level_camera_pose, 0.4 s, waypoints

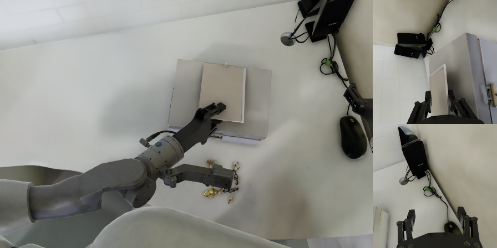R 368 692 241, 16 57 81, 98 1 -21, 72. L 73 773 221, 69 38 62, -5 87 -49, 29. Camera 917, 0 97 25, 100 0 0
R592673310516557581598501479072 L518693305569538562495587451029

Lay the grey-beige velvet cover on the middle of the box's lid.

L517699302568545558493582443034
